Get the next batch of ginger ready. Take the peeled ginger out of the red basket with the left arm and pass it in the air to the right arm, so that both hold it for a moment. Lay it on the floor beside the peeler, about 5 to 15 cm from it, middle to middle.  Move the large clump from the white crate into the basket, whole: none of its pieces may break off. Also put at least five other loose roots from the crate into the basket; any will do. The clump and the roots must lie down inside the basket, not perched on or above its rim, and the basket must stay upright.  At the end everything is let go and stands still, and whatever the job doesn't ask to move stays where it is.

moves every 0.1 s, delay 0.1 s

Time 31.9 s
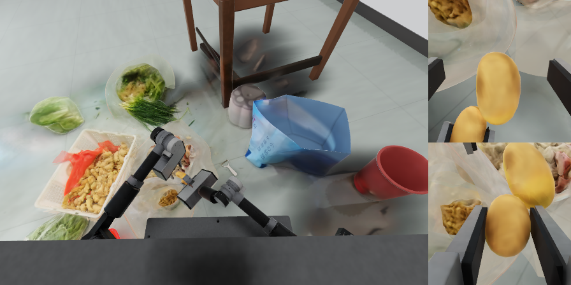C558 R465702323447571547566500575024e580648239 L450696336499600499547501588060e410645260 E500558

R552511510498500498490 L471477509
R555510514498501498490 L462487508503502503522
R557509516499501497490 L456495506505505506522
R557509516 L453499504504505506505
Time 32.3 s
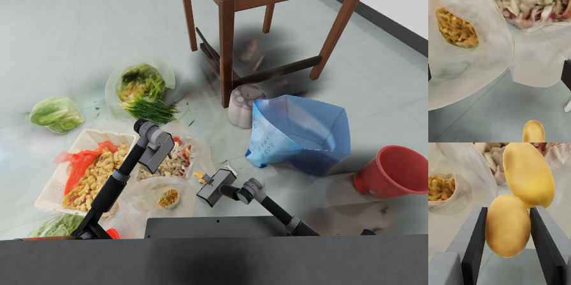C558 R487706327449573545566501575024e597650240 L436689339496600504550499587082e401645262 E500558

R557509516499500498490 L453499504504504505500
R557511515498500497490 L452499504504503505500
R556511516498501497490 L451499504503503506500
R552520515499501497490 L452499504503504506500
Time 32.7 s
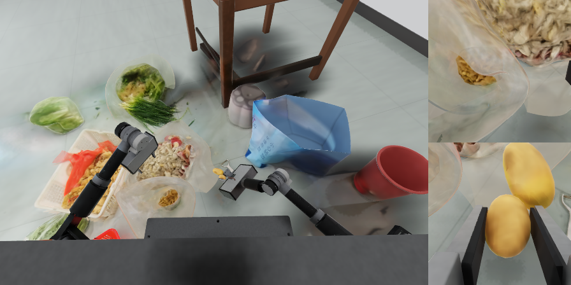C558 R510710333451576543567501575024e613648242 L416688341488599509555499584082e386644259 E500558

R548529514499500497490 L453499504504504505500
R537542509 L452499504504504505500
R524550506 L452499503503504505500e475497486
R513555502498501499490 L451499503503503505500e477497485
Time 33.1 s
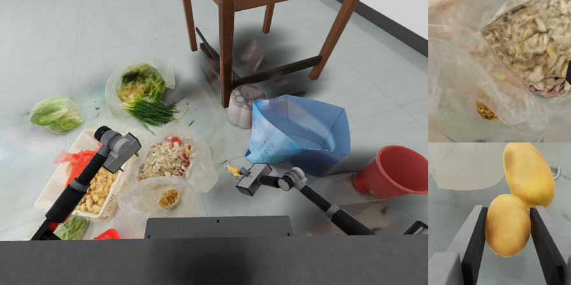C558 R524723338453577542567500575024e621646245 L398687343482597515560498580082e374643255 E500558

R505555500 L452499504504503505500
R500544500499500499490 L452498504504503506500
R500535499 L452499503503504505500
R498525500 L451499503503504505500
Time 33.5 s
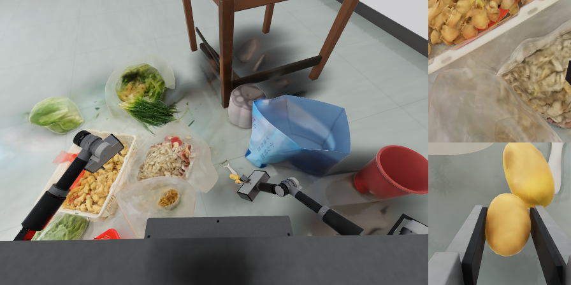C558 R527745338454579541567500574024e617647249 L375686345476594523565498576082e362640248 E500558

R500519500 L451498503504503506500e479493483
R499516500e488503500 L455499503503503505500e483494483
R500516500e487503499 L457500502503503504500
R499514500 L464499501502503504500
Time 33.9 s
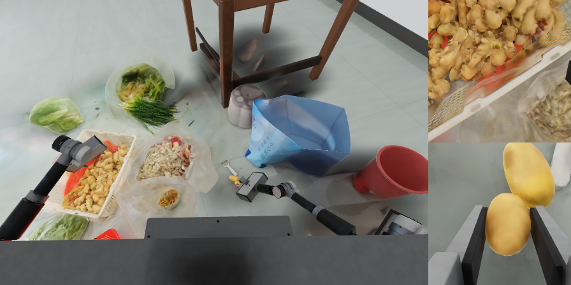C558 R527752339454579541567500575024e613647251 L359685347471591529569498572082e354637242 E500558

R500516499 L471499500502502504500
R500514499 L482500501
R499512500e487502499 L488501500
R499506500500500499527e490503496 L495500500
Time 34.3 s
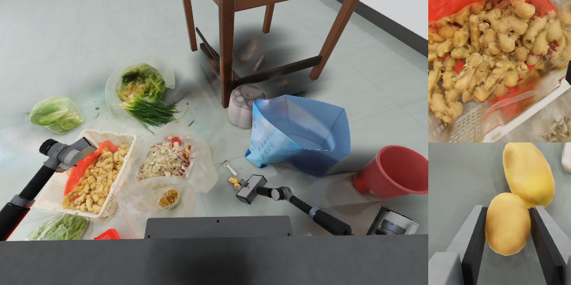C558 R527758339454579541566500575024e610647252 L348685348469589533571499571082e348634239 E500558

R499500501500500500527 Le504503499
R499500500500500500508 Le504503499
hold
hold
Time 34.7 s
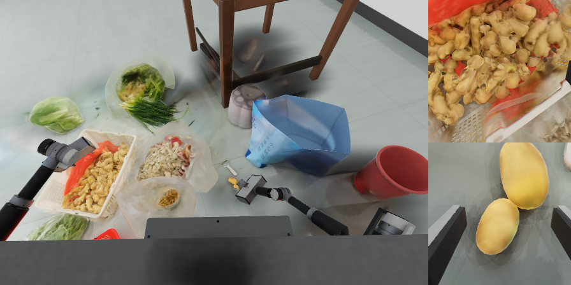C558 R527759338455579541567500574050e608648252 L347685348469589533571499571082e348634238 E500558

hold
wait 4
R502496498 L498501500500501500500
R504493496 L497502500
R510485491 L495505499500502500500
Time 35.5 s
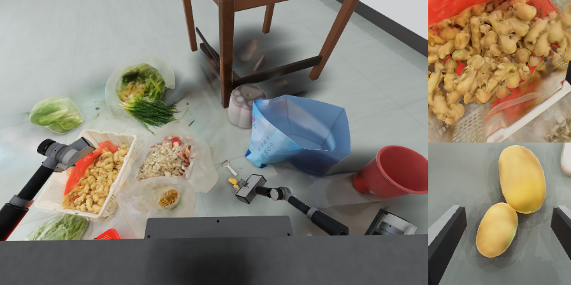C558 R527757338454579542567500574050e610648249 L347685348469589533571499570082e348634238 E500558

R515477488 L493507499
R516466488 L488509498499502500500
R514457488 L486510498499504500500
R509451494 L483512497499504500500
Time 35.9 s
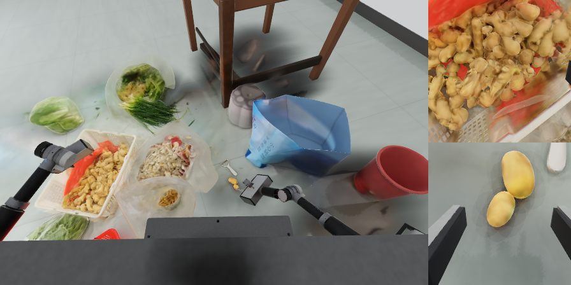C558 R532742333454579541567500574050e619647240 L343688347471589534575499567082e346632235 E500558

R504448498 L480515496499504500500e494497490
R501448500 L480515497499505500500e495497490
R501447501 L480515497499505500500
R501448502 L482513497500504500500
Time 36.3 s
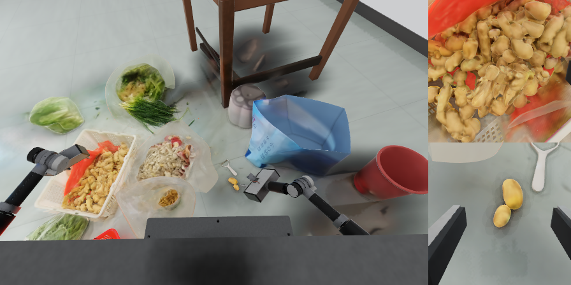C558 R533719332454579541567500574050e625646235 L335695347474590535579500561082e343630232 E500558

R501448502 L484512497500503500500
R501456501e502500498 L487510497499502500500
R501466501e499500499 L490507498499502500500
R500477502 L494504499
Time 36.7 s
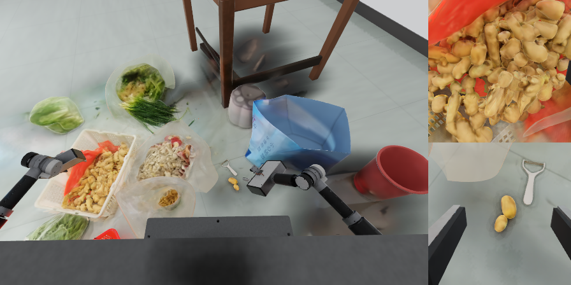C558 R533701332455579541567500574050e627645234 L329699346475590535582500558082e340628230 E500558

R499486501 L496503499
R500494500 L498502500
hold
hold
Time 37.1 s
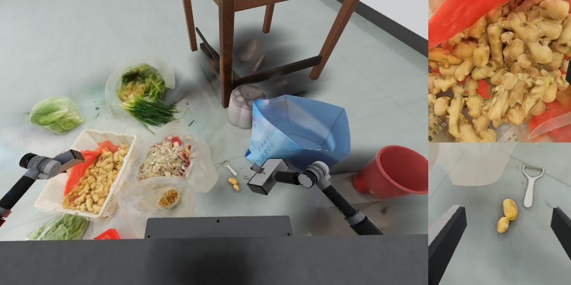C558 R533697332454579541567500574050e627645234 L328700345475590535582500557082e339627230 E500558

hold
L501505496499503500494
L503509493498506499494
L506520485494511498494
L508528479492515498495
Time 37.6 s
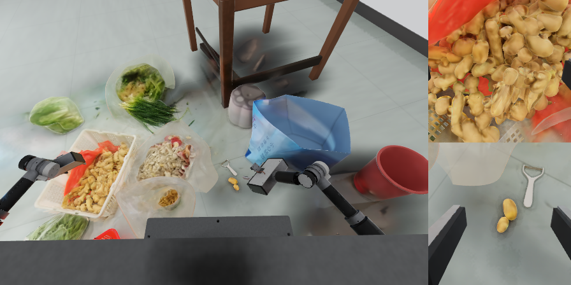C558 R533697332454579541567500574050e627645234 L330704343480592534587501549074e336625229 E500558

L510536472490520497500
L512543467489524496500
L509543472490520497500
L507542478491518498500
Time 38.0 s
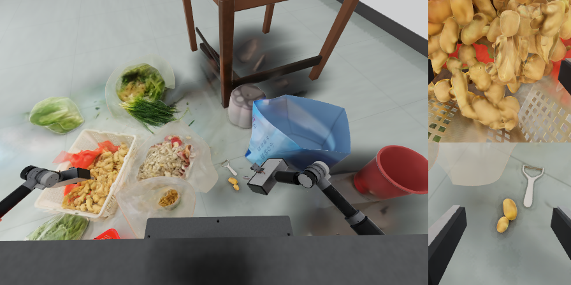C558 R533697332454579541567500574050e627645234 L335721330494597523598501519073e331620229 E500558

L505539492494512498500
L500538501497505499500
L500528503e513513512
L502517503e510510508
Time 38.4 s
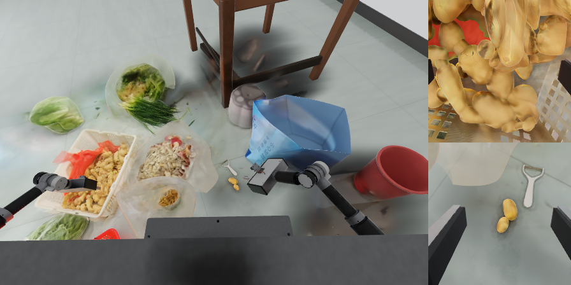C558 R533697332454579541567500574050e627645234 L335737327498599517600501507073e332621234 E500558

L502507502
hold
hold
hold
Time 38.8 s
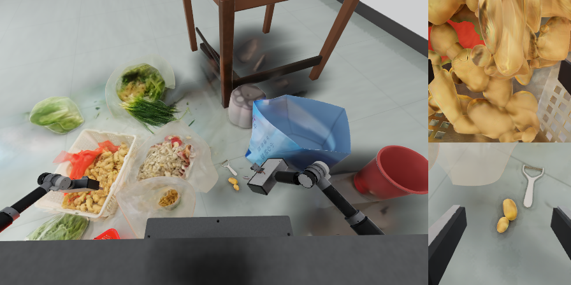C558 R533697332454579541567500574050e627645234 L336738329499598518600500507073e334623236 E500558

L500505500499501500500
L501509501
L502512504
L502515504
L502516503
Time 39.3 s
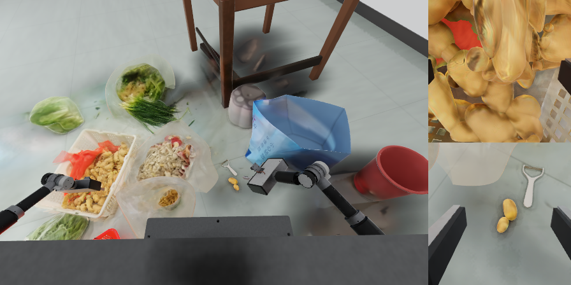C558 R533697332454579541567500574050e627645234 L336743330499599517600500506073e336625239 E500558

L501515503
L501514503
L501513503
L501511502
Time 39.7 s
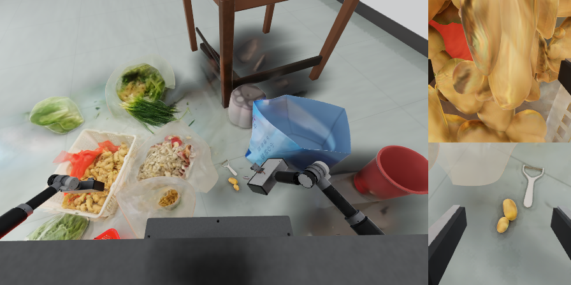C558 R533697332454579541567500574050e627645234 L336748331499599517600500506073e339627242 E500558

L500509502
L500505502500500500492
L501502501500500500492
L500500500500500500483
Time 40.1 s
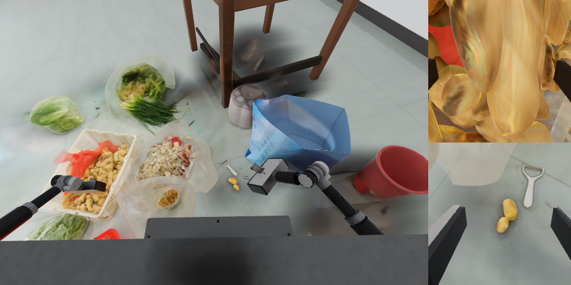C558 R533697332454579541567500574050e627645234 L336751331499599517600500506067e341628244 E500558

L500500500500500500483
L500501500500500500483
L500501500500500500483
L500500500500500500483
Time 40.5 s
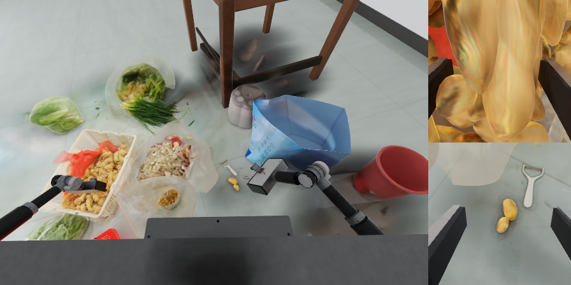C558 R533697332454579541567500574050e627645234 L336751331499599517600500506049e341628244 E500558

L500500500500500500492
L500501500500500500492
L500497500500500500492
L500493500
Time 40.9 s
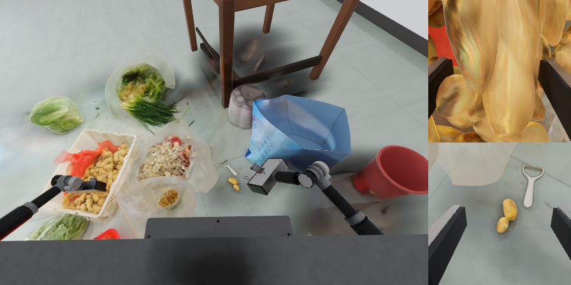C558 R533697332454579541567500574050e627645234 L336751331499599517600500506049e341628243 E500558

L499489500
L499484501500500500483
L499481500500500500483
L498478501501500500483
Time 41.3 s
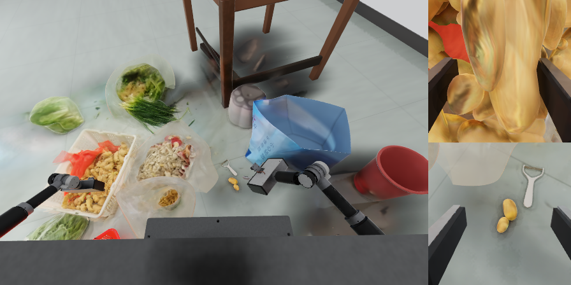C558 R533697332454579541567500574050e627645234 L336745330499599516600500505044e338626241 E500558

L497475501501500500492
L497471500500500500492
L498472501500500500492
L498475502
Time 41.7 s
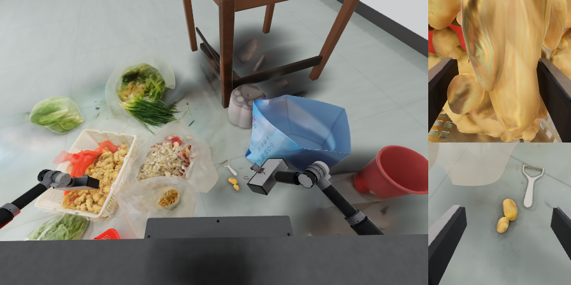C558 R533697332454579541567500574050e627645234 L336735330499599516600500505044e333622238 E500558

L498483501
L498489501
L500495500
Le503503498
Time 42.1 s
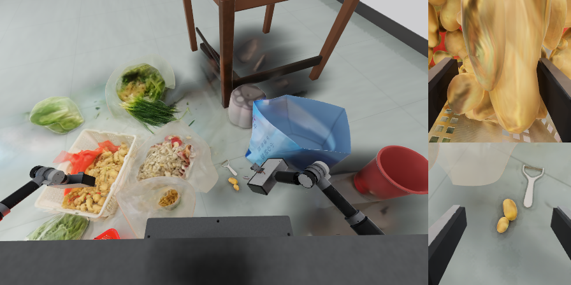C558 R533697332454579541567500574050e627645234 L335729331499599516600500505044e330619236 E500558

hold
hold
hold
hold
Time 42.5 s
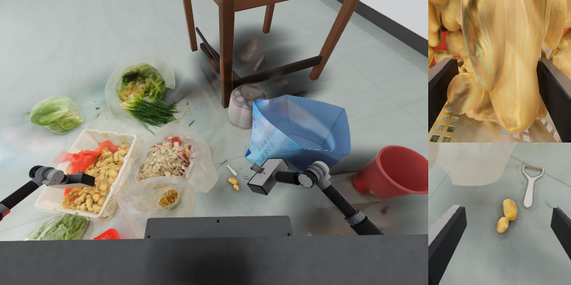C558 R533697332454579541567500574050e627645234 L335728331499599516600500506044e331620236 E500558

hold
L500495500500500500460
L500489500
L500476500
L499464500499499500490
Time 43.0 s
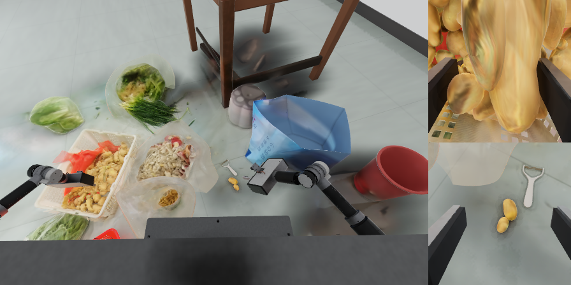C558 R533697332454579541567500574050e627645234 L335725330499599516600500505044e329618235 E500558

L501453495499498499490
L503448490499497499490
L510461468497494498490
L517474450496490496490
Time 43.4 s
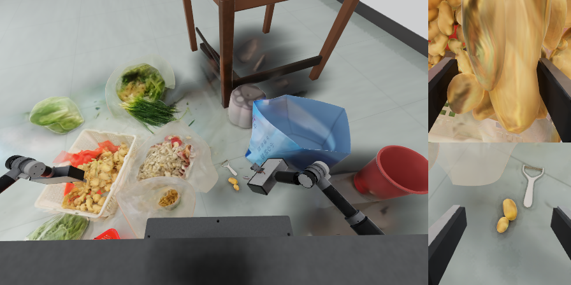C558 R533697332454579541567500574050e627645234 L337705327500599515599499510044e324611230 E500558

L520490440495490496490e505500450
L522500434495490496490e513505445
L523504433496491496490
L524506432496492496490
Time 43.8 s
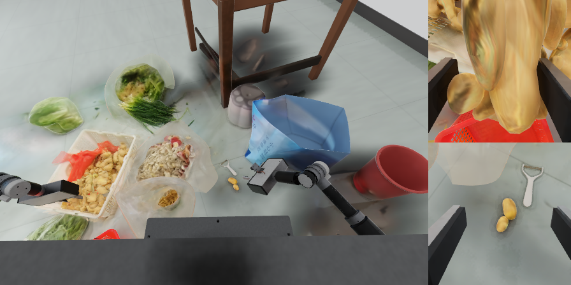C558 R533697332454579541567500574050e627644234 L347700299505600508596493527044e331612207 E500558

L524506433495490495490
L526506432493488494490
L516502464497492497490e690596490
R500503500 L532509454497487493490e705572531
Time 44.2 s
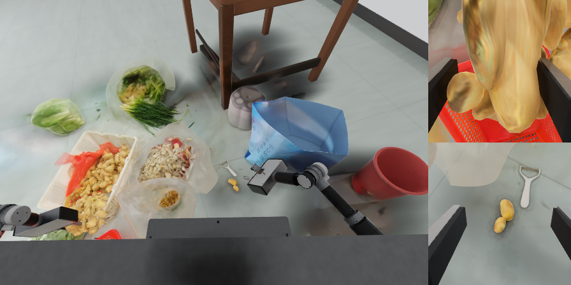C558 R538700336454579541567500575050e632645238 L355705277506600502592494538044e374628194 E500558

R500504500 L533511445498487493490
R500504500 L531511440497486494490
R500502500 L529510437496487494490
L527509437496488494490
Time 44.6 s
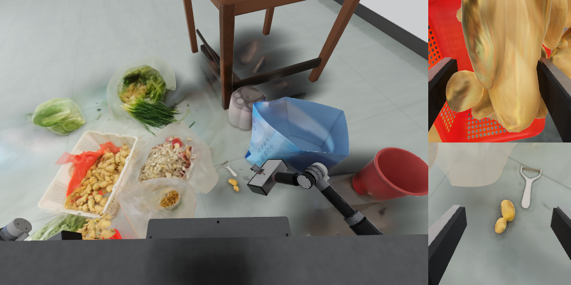C558 R538700336454579541567500574050e632645238 L369710252516599499583487554044e430640203 E500558

L527510438495489495490
L525510436495490495490
L525510433495490495490
L522514442495490495490e500471442
